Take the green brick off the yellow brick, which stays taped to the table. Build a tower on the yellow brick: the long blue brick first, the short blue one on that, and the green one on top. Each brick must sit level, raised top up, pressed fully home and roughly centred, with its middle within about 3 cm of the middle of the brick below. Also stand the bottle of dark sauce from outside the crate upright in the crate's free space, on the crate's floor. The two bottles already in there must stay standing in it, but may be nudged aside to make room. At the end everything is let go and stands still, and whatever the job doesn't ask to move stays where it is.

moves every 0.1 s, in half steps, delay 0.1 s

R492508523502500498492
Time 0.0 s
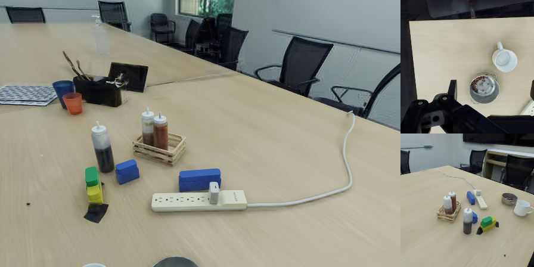C532 R468527273493599488440505580088e374451214

R484516546504498496492
R477526572506498495494
R470532589507500493500
R471536595507500493500
R478528568505500493500
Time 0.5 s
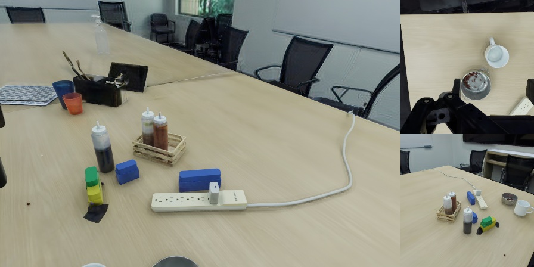C532 R465530284495599490438505579079e374451215

R480528568505500493500
R479528572507500493500
R474530585509500493500
R476526571508502495500
R477528572508502495500
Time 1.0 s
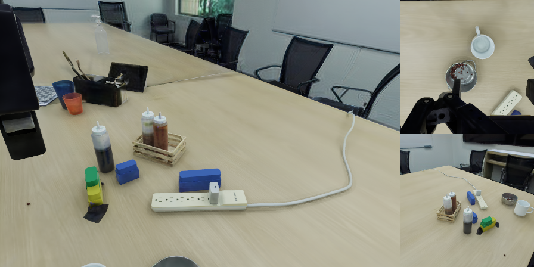C532 R460535297499600493437505578079e376450218

R477528576507502493500
R474532587507500493500
R476526571508500495500
R475528573508500495500
R477530576508500495500
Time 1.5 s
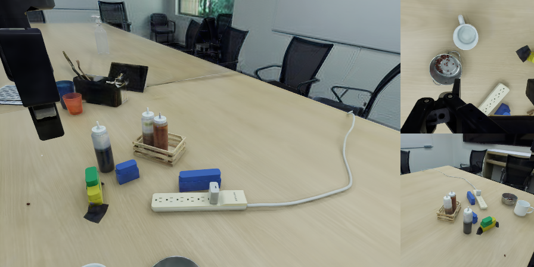C532 R456540310503600497437504577079e379449222

R472532587507500493500
R476526571508500495500
R475528575508500495500
R477526578508502495500
R474528589510502495500
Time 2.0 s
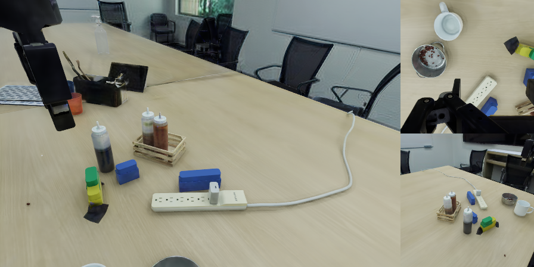C532 R452545323507600500436504577079e382449226

R479522574508500497500
R479522578506500497500
R480522584508500495500
R477526595508500495500
R481522578506500495500
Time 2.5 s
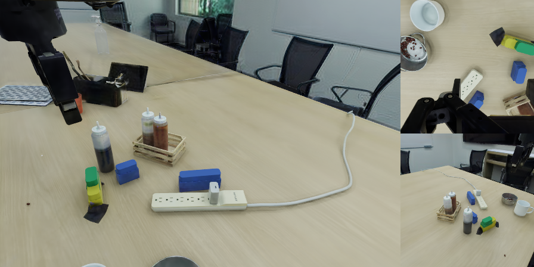C532 R447550337509599505436502577079e385448233

R483522580505500493500
R486522584505500493500
R483526594507500491500
R485520578505498493500
R485524580505498493500
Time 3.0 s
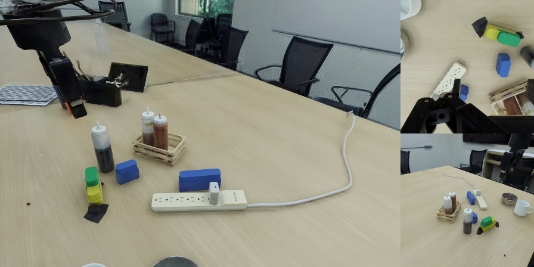C532 R442555350512599508435501576079e390449241

R486524584505498493500
R483526594507500491500
R485522580505500493500
R482528582505500493500
R482532586505498493500
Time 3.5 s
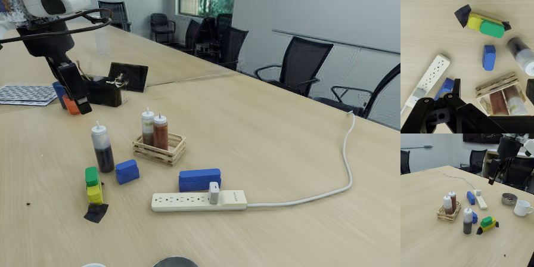C532 R438560363515598511435501576079e395451249

R481536592507498493500
R485530578506500495500
R485536578508500495500
R486540582507500493500
R482544586507498493500
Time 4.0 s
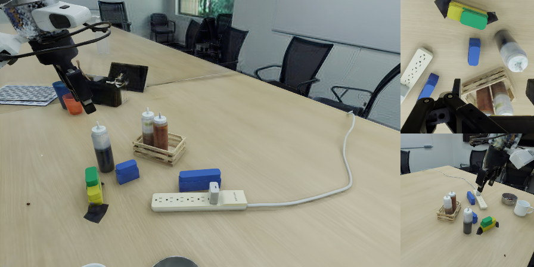C532 R434566375519597515434501575079e400454259

R483538576506498495500
R486536570506500495500
R494530561506500495500
R495526555506500495500
R499524548506500495500
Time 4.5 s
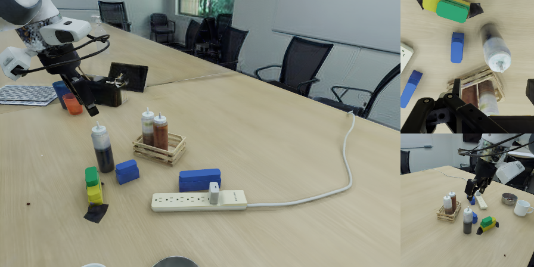C532 R430573385520596517433501574079e404459268

R500520542506500495500
R501516536506500495500
R501512532506500495500
R503510530
R503510528
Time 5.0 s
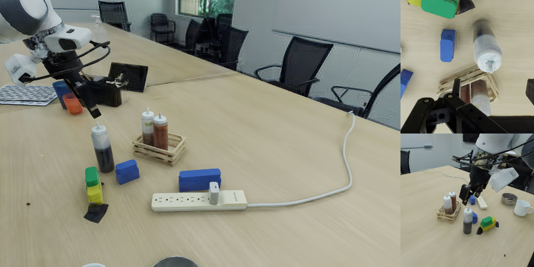C532 R429577390521596519433500574079e405462272

R503510528
R502506524
R504504520
R505500516
R507498513
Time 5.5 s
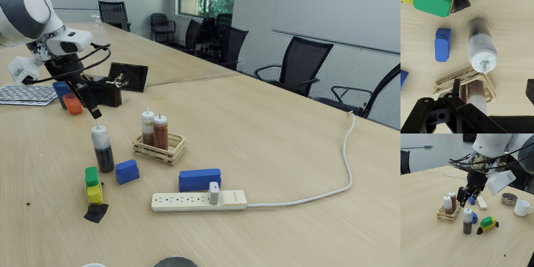C532 R428578392521596519433500574079e405463274

R507498511
R505500510
R503500506
R500502504
hold
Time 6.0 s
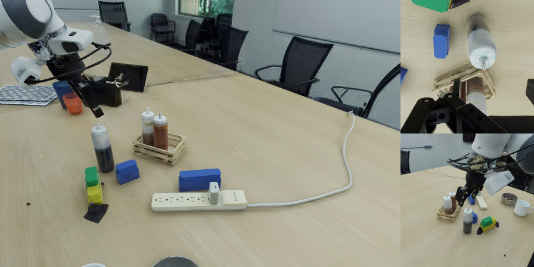C532 R429578394522595520433500574079e406464275

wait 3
R503518494
R509538489
R509562487
R507580485
R501582486
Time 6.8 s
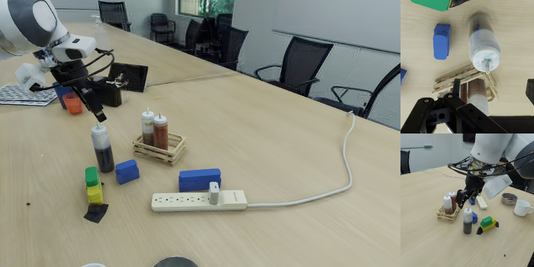C532 R431584393523595521433500574079e407466277

R497578488
R495562490
R495548492
R497532494
R497520494
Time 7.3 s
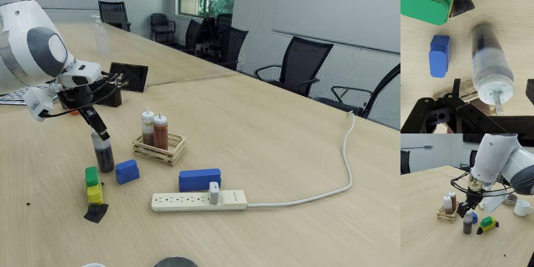C532 R431597392522595520433500574079e409470282

R500510496
R500502496
hold
hold
R500498496500500500460
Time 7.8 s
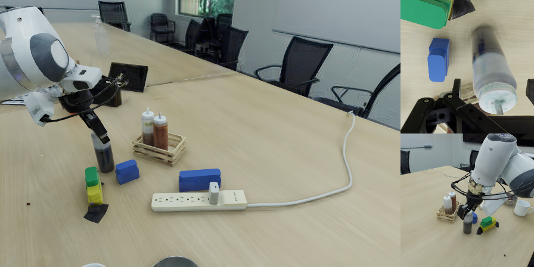C532 R431598392522595520433500574079e409471283

R500498496500500500460
R500498496500500500460
R500498496500500500460
R500498496500500500460
R500498496500500500460
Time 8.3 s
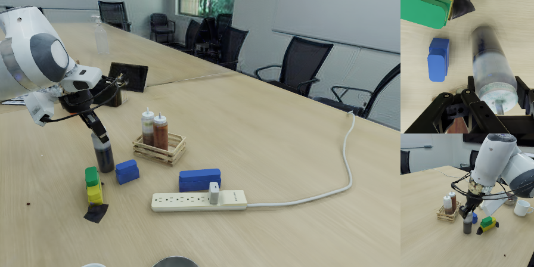C532 R431598392522595520433500574049e409471283

R500498496500500500460
R500498496500500500460
R500498496
R500498496
R500498496
R500498496
R500476496
R500452496
R508412501
R514378505
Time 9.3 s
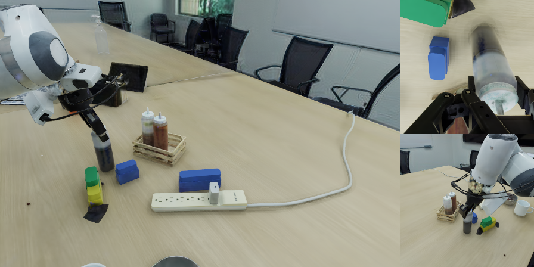C532 R431595393523595522433499574049e408469281

R531360509
R546352516
R559356525494496501490
R565364532494494503490
R572376537494494503490
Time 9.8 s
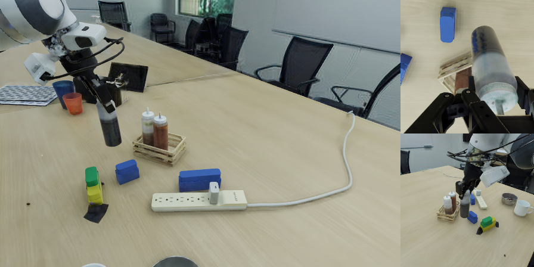C532 R440569396525594523434500575049e407463274

R576382539494494505490
R588396540495496507490
R596406541495496507490
R598436539495494507490
R596462537495494509490
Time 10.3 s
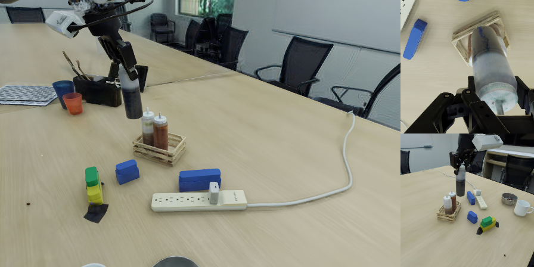C532 R458549400527594522433501575049e410464273

R590484536495494509490
R590498538497494510490
R590502538497494508490
R592504538497494508490
R582504557497494508490
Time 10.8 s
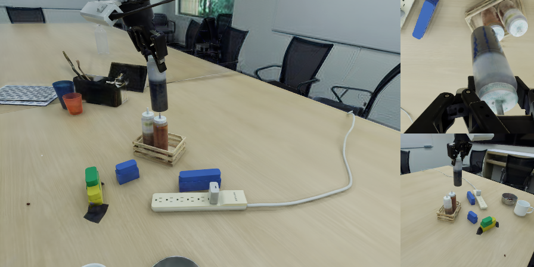C532 R476546403527594522433502574049e417470278

R569506576497494508490
R554506585497494510490
R530536586499494510490
R513564579499494508490
R502582568499494508490
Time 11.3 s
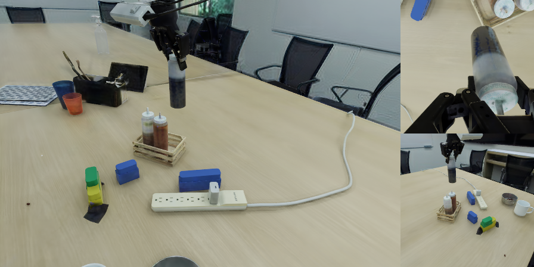C532 R486549414525594522432501574049e423483287

R501594550499496506490
R503596536498496504490
R508590525
R510564521
R512554517
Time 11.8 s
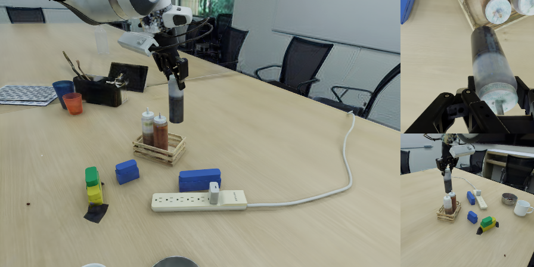C532 R485567419523595520431501572049e424493294

R509544513
R509540513
R507538511
R507536509
R507532507
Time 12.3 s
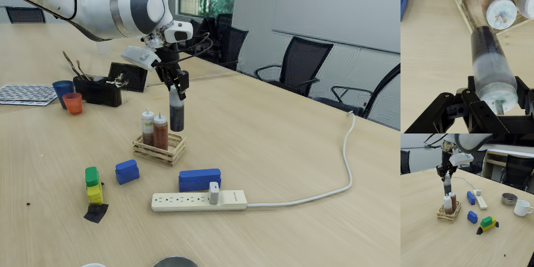C532 R485574420523595521431501572049e425496295

R507528505
R507526505
R507526505
R504526504
R504520504
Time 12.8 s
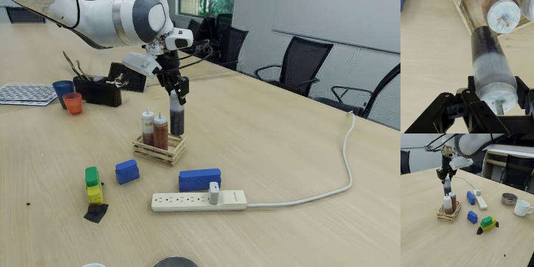C532 R485577420523595521431501572049e425498296

R504514504
R504510504
R506508501
R506508501
R506508501
R504506502
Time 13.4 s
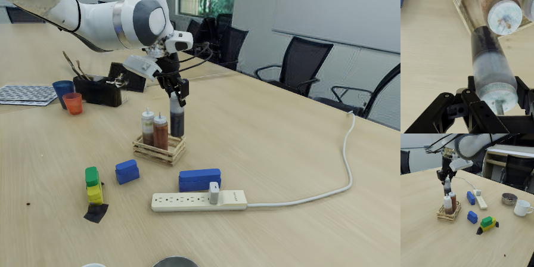C532 R485579420523595521431501572049e426499296

R502504504
R502502504
R502500504
R502498504
R502498504
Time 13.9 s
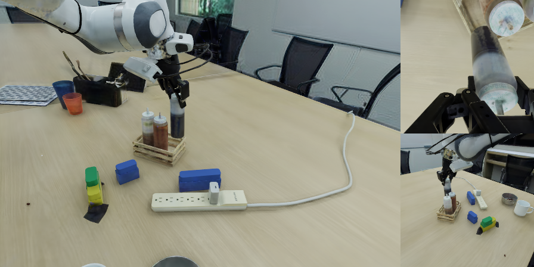C532 R486579420523595521431501572049e426499296

hold
hold
hold
hold
hold
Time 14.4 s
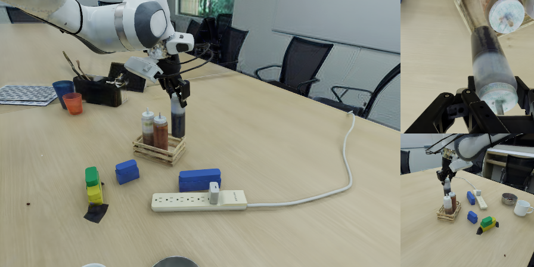C532 R486579421523595522431500572049e426500297

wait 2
R491502495500498502490
R487504491
R483506490
R479508486502498504490
R476508482
R476506480
R480500478
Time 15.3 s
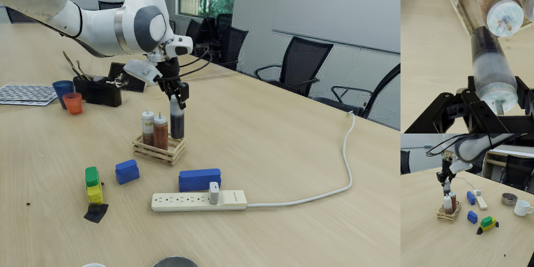C532 R485582421522595523430499572049e426500296

R484494477
R486490479
R488490479
R488490481
R490492481
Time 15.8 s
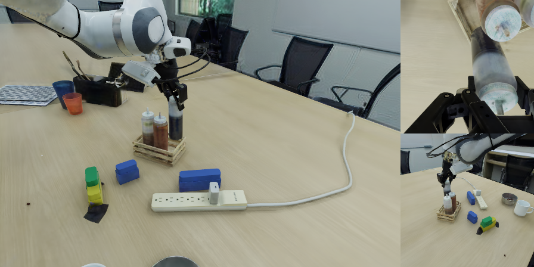C532 R484581421523595523430499572049e426498296

R488498481
R486508481
R484518483
R487522489
R494516497
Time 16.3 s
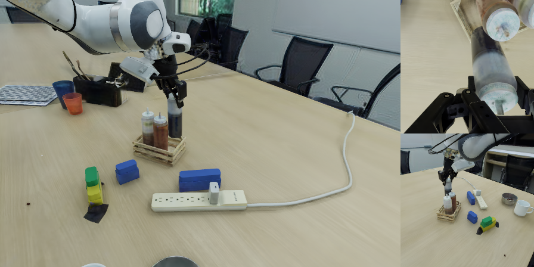C532 R483580418522595523430499572049e426495294

R498508500
hold
R502500504
R502500504
R502500504
R502500504
R502500504
R502500504
R502500504
R502500504
R502500504
R500504504
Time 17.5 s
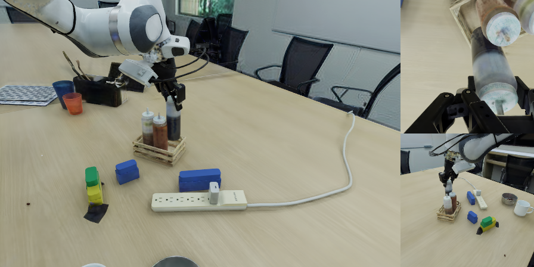C532 R483581418521595523430498572049e426494294

R500510502
R500516502
R500520502
R500528502
R500534502
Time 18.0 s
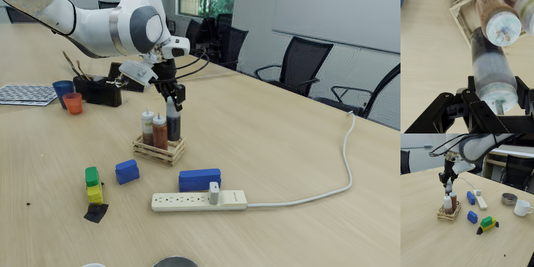C532 R482582418521595522430498572049e426495294

R500546502
R502556502
R502548502
R504546502
R504540502
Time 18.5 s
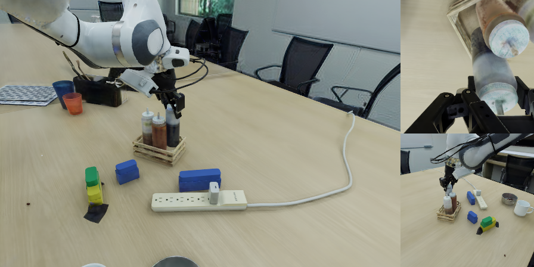C532 R482590418520595523430497572049e427498295

R504536502
R504530502
R504528502
R504526502
R504526502
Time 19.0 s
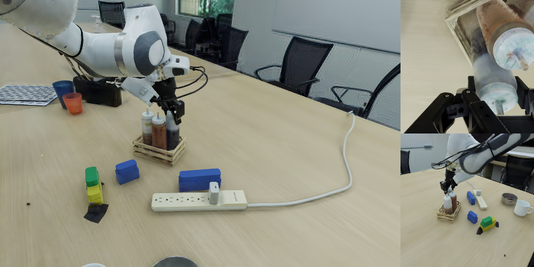C532 R482594418519595523430497571049e427500296

R504526502
R504526502
R504520502
R504514502
R504510502
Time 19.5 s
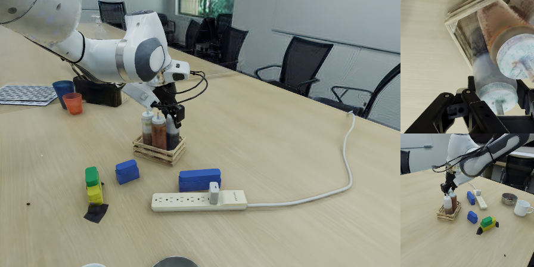C532 R482597418519595523430497571049e427501296

R504510502
R504510502
R504510502
R506508499
R506508499
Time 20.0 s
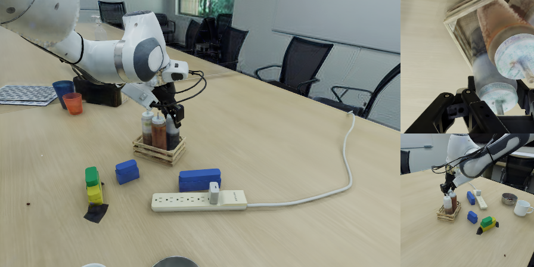C532 R482597418521595523430498572049e427502297

R506508497
R504508498
R504508498
R504508496
R504508496
R504502496
R504498496
R502498496498500500519
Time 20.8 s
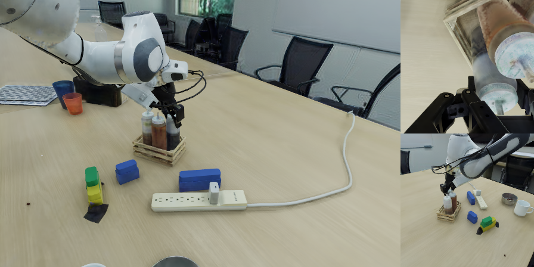C532 R482597419521595523430498572049e427502297

R502498496498500500519
R502498496498500500519
R500496498500500502513
R498488502
R496482504
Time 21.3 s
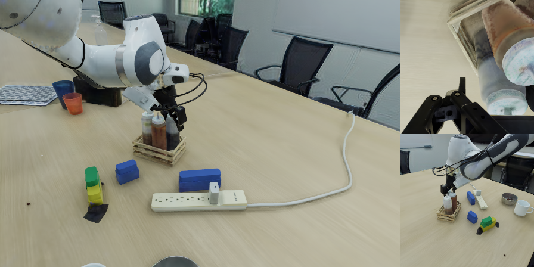C532 R483599418522595522430499572068e427502297

R496482502
R494486501
R492492499
R492494497
R493496495
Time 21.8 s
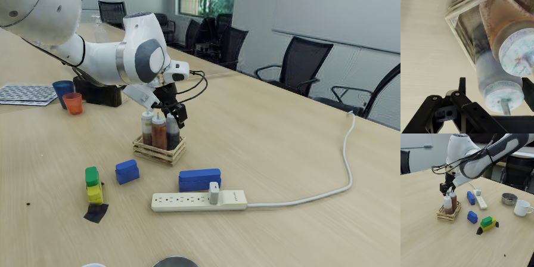C532 R483597419522595524430498572068e427502297

R495498492
R495476492
R495454492
R495414490496496502500
R493384491494494503500
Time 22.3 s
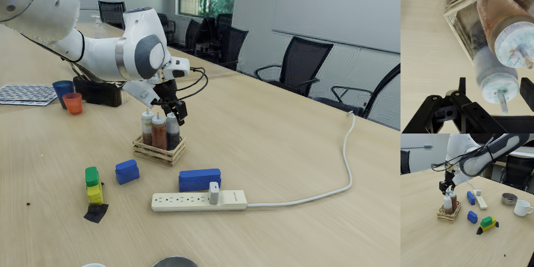C532 R483592419521595524431497572068e427499295

R479382474490478505500
R466394459488464505500
R450442440489456507500
R439486423487456507500
R441514423488462505500
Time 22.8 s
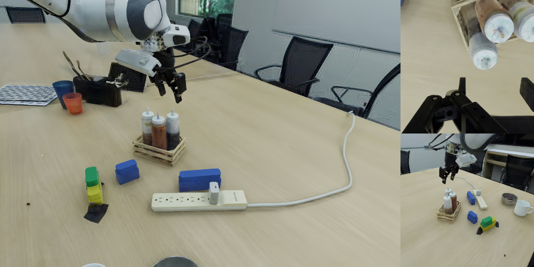C532 R478573415514596524418498557068e426488290

R438528419488462503492
R436528422490460503492
R445522431494466503494
R445520429494464503500
R443520427494462501500
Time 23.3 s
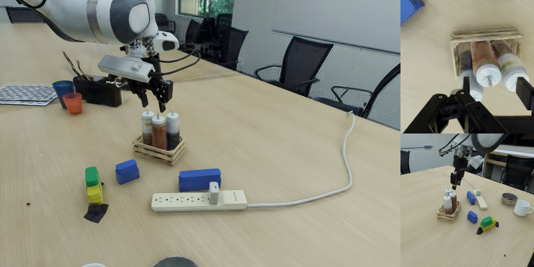C532 R466579403506598518407499537059e426479282

R450516434496466500500
R447518433496466500500
R445518431496464500500
R452516438496466500500
R452518436496466498500
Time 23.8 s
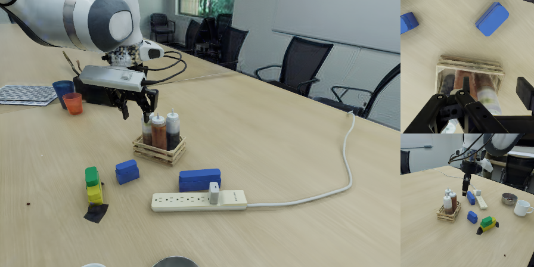C532 R455583391500599512401498515060e424473276

R450520436496464498500
R457520444498468498500
R455524444498466498500
R454528442498462498500
R461526449500466498500
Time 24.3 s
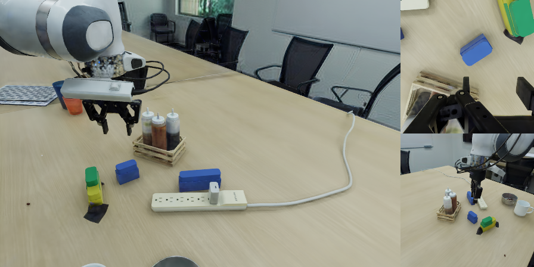C532 R445589379498600506400498493060e422468272

R461532449500466496500
R465532453500466496500
R468532457499468494500
R483518471501476494500
R490514479501480494500
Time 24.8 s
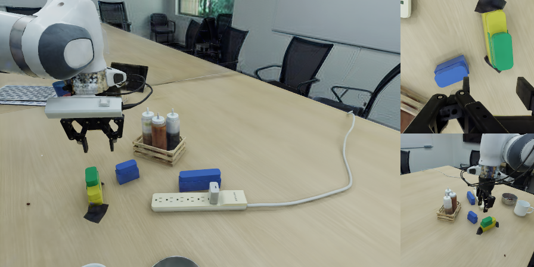C532 R436596369496600501404497473060e420466270

R495512484503480494500
R495512488503482494500
R495510490503484494500
R497508494503486494500
R500504498505488493500
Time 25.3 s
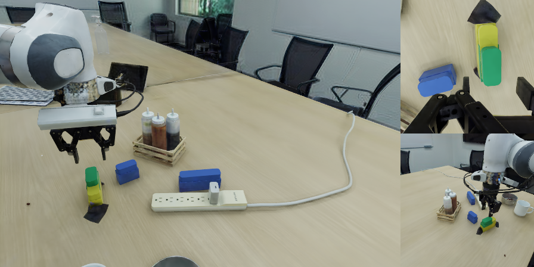C532 R433600365497600498407497464060e420466270

R502502500505488493500
R500502500506488495500
R500502502506488495500
R503500506506492495500
R507496509506494495500
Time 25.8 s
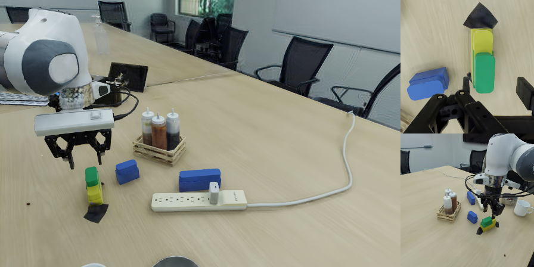C532 R431602363498600497409497459060e420465270

R509494511508496495500
R511492513508496495500
R511492513508498495500
R511492513506498495500
R511494511506498495500
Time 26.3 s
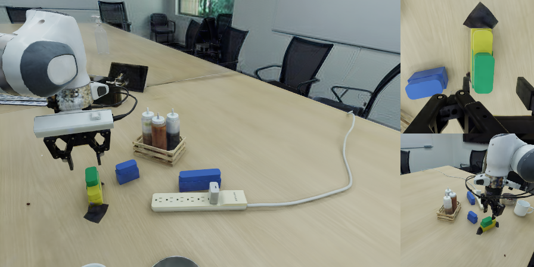C532 R431602363498600498409498458060e419465270

R509496507
R506498503
R504502500
hold
hold
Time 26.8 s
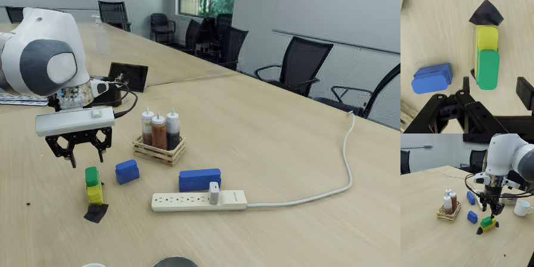C532 R432601364500600500410500457060e419465270

hold
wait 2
R498522502
R498542502
R496562502
R494576505
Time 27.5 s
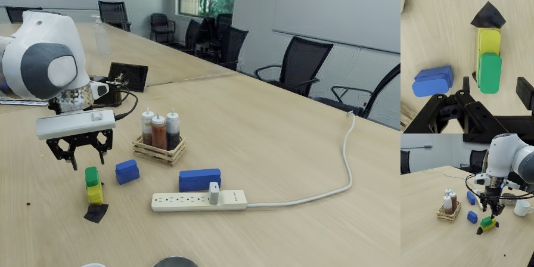C532 R433604363501600500410501456060e420466271

R495576507
R495570511
R495554513
R497540514
R500526516
